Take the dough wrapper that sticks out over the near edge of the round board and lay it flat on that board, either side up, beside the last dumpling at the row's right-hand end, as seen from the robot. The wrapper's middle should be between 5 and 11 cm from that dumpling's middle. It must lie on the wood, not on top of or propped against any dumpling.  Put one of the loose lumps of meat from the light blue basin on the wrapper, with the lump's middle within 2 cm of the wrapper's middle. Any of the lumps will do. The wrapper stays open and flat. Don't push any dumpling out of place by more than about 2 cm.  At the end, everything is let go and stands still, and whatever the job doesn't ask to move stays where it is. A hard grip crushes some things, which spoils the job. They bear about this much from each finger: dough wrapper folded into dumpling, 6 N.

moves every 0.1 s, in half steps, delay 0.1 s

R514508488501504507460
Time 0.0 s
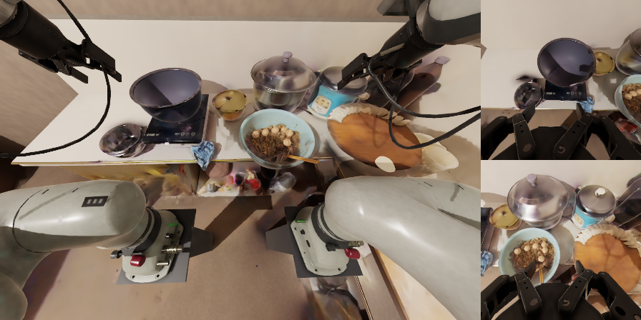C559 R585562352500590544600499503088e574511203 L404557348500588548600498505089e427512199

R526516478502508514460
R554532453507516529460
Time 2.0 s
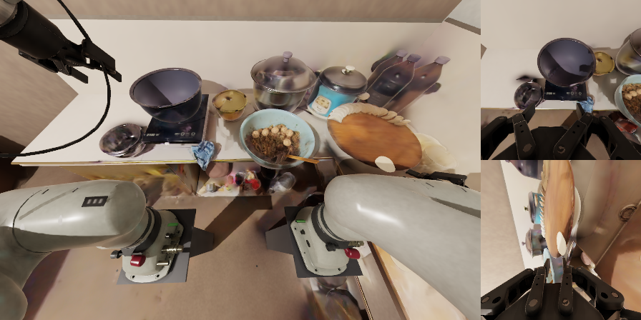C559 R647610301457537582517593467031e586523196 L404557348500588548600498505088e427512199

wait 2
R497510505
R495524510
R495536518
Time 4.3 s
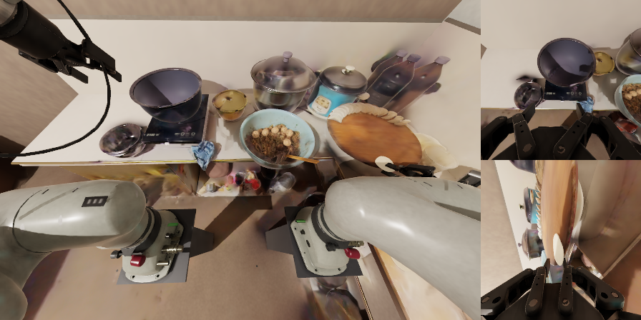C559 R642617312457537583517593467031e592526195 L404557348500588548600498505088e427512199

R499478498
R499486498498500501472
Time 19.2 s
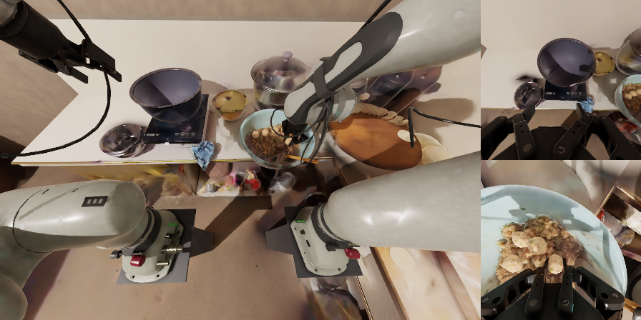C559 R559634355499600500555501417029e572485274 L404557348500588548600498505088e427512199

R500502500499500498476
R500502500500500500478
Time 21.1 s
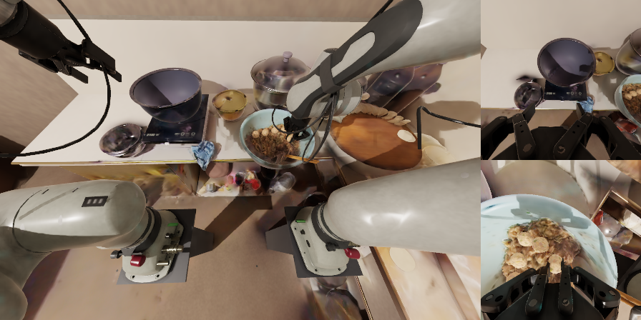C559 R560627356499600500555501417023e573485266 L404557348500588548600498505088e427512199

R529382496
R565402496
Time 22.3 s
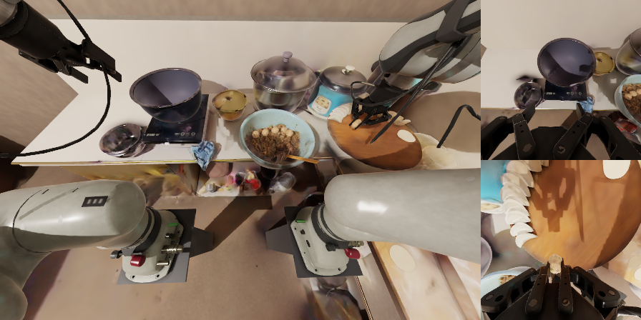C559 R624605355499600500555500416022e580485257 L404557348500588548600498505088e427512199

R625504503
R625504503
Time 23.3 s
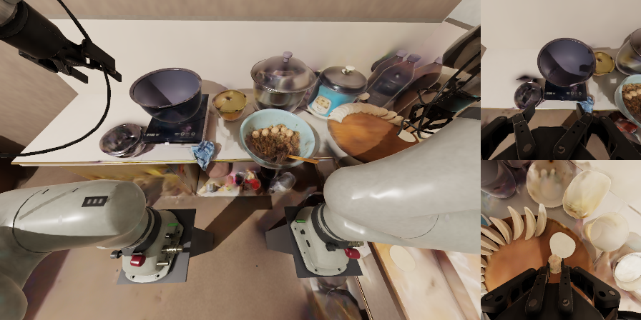C559 R686611354499600499555500416023e596494295 L404557348500588548600498505088e427512199

R536534505
R520524504
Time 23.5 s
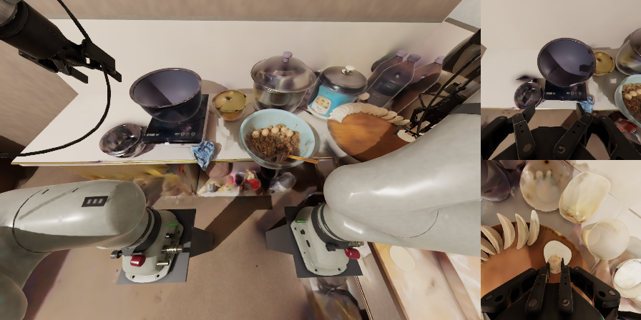C559 R691615354499600499555500416023e599497299 L404557348500588548600498505088e427512199

R513514502
R505504503
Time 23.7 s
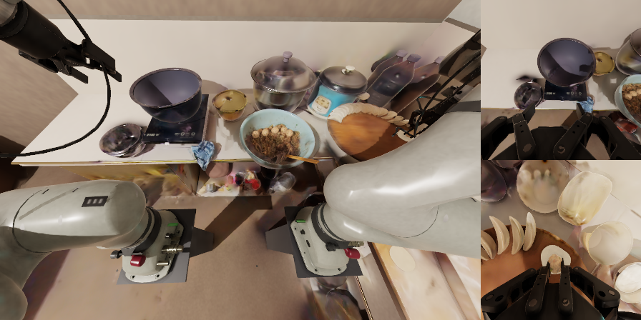C559 R693617354499600499555500416022e600499301 L404557348500588548600498505088e427512199

R504502502
hold
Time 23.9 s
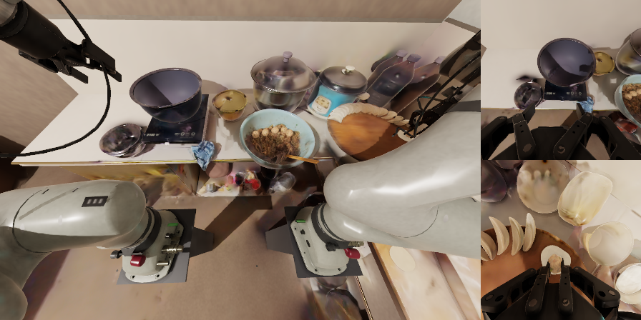C559 R693618354499600500555500417022e600499301 L404557348500588548600498505088e427512199

hold
hold
R501500502500500500528
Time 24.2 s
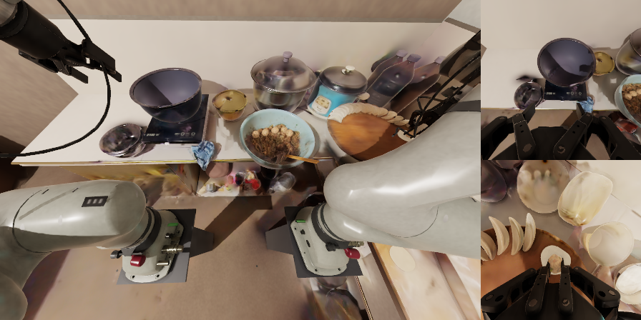C559 R693618354499600500555501417022e600499301 L404557348500588548600498505088e427512199

R501500502500500500528
R500498500500500500528
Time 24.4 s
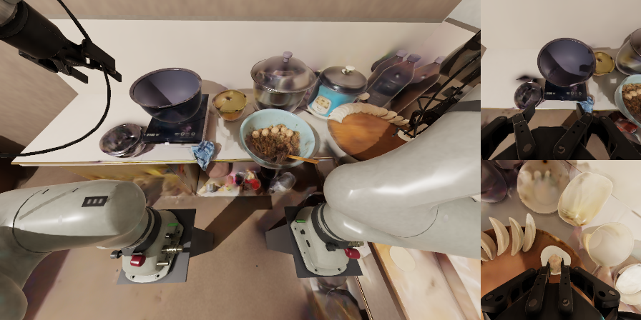C559 R693618354499600500555500417026e601499302 L404557348500588548600498505088e427512199

R498496501500500500519
R498494501500500500511
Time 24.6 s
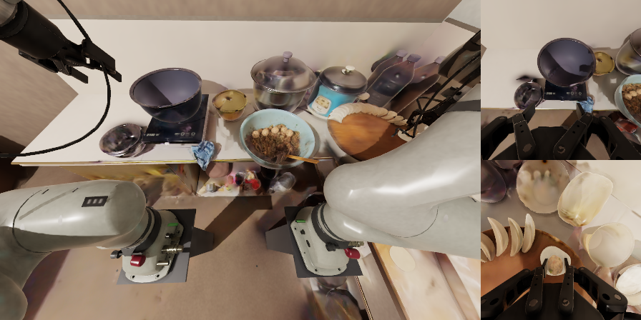C559 R693618355499600500555500417039e601499302 L404557348500588548600498505088e427512199

R497496500
R499496498
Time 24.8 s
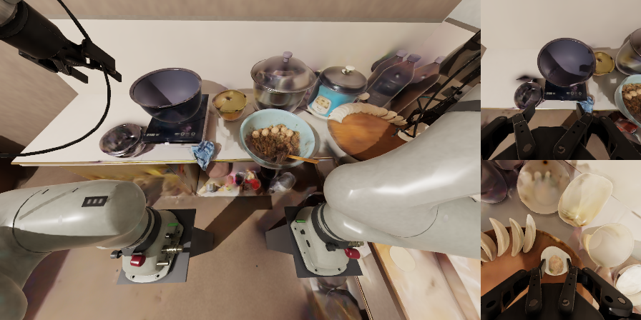C559 R693618355499600500555501417050e601499302 L404557348500588548600498505088e427512199

hold
hold
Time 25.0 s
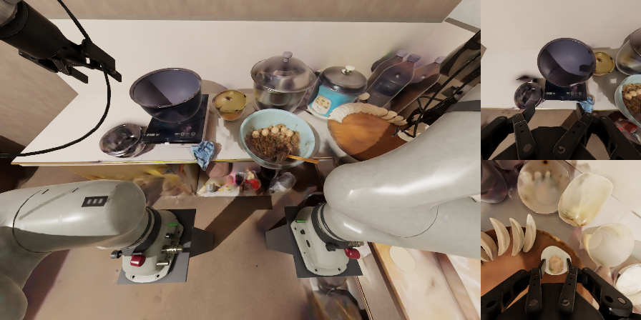C559 R693617355499600500555501417050e601499302 L404557348500588548600498505088e427512199

hold
hold
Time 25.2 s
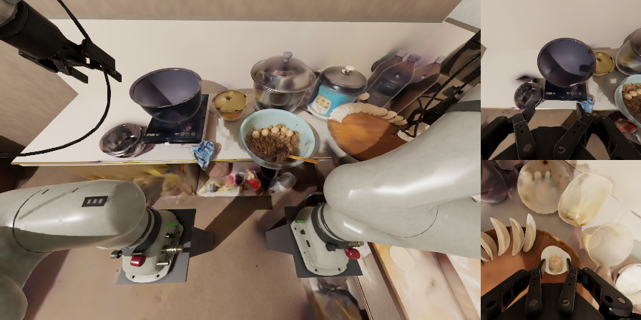C559 R693617355499600500555500417050e600499301 L404557348500588548600498505088e427512199

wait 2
R500492500
R500482500
R500456500
R499440498
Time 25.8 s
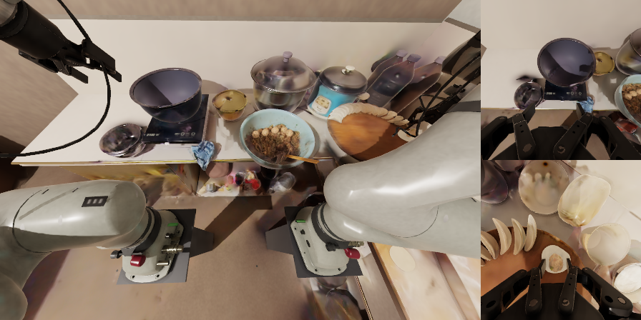C559 R693615355499600500555500417050e600498300 L404557348500588548600498505088e427512199

R499424498
R499420498
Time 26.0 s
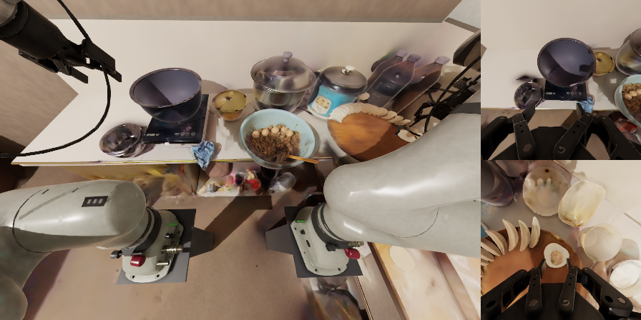C559 R693608355499600500555500417050e599496298 L404557348500588548600498505088e427512199

R500438500
R498460501
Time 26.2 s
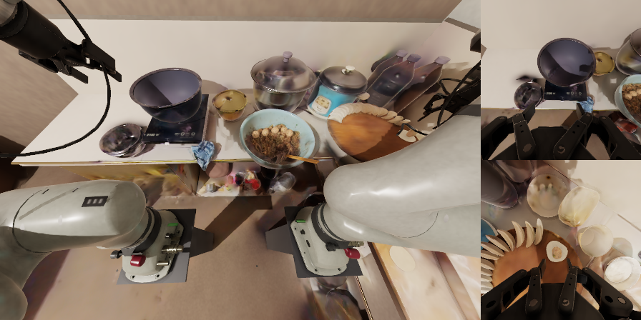C559 R693599355499600500555501417050e597495295 L404557348500588548600498505088e427512199

R500490500
hold
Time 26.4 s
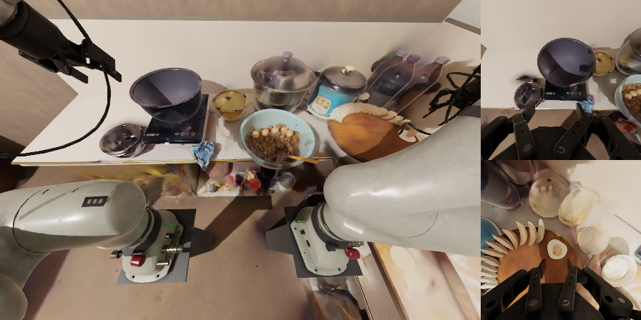C559 R693596355499600500555500417050e597494294 L404557348500588548600498505088e427512199

hold
hold
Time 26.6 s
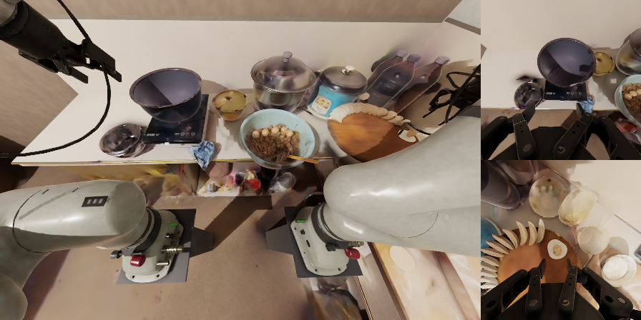C559 R693596355499600500555500417050e597494294 L404557348500588548600498505088e427512199

hold
hold
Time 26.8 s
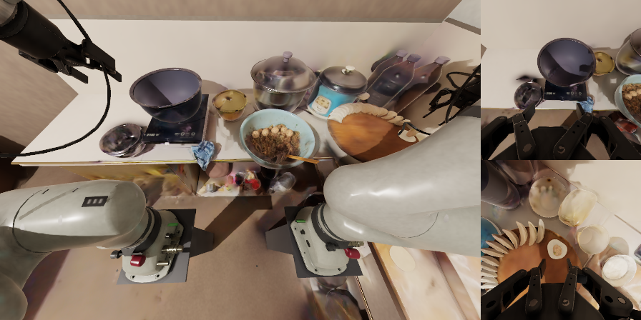C559 R693596354499600500555500417050e597494294 L404557348500588548600498505088e427512199

hold
hold
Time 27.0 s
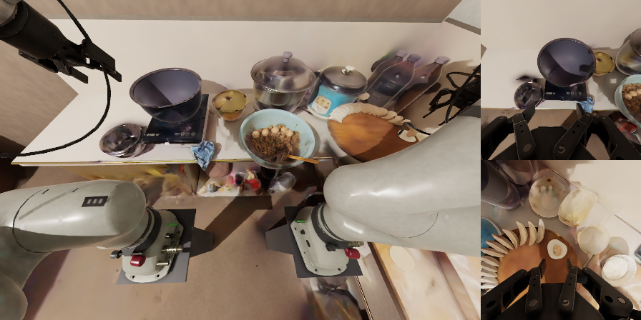C559 R693596354499600500555500417050e597494294 L404557348500588548600498505088e427512199

hold
hold
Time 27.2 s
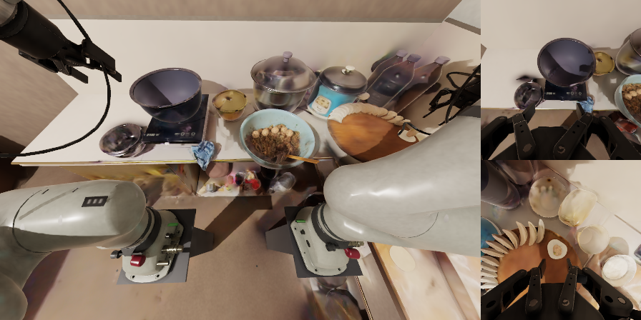C559 R693596354499600500555500417050e597494294 L404557348500588548600498505088e427512199

hold
hold
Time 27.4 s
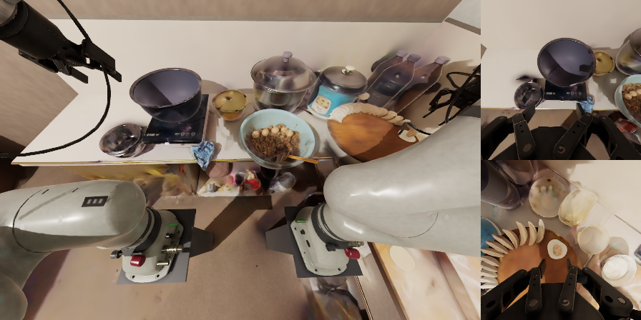C559 R693596354499600500555500417050e597494294 L404557348500588548600498505088e427512199

hold
hold
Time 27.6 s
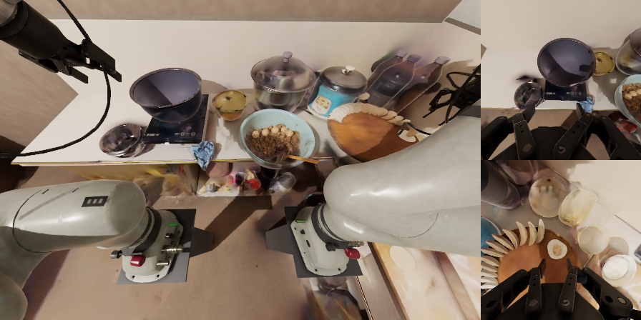C559 R693596354499600500555500417050e597494294 L404557348500588548600498505088e427512199

done
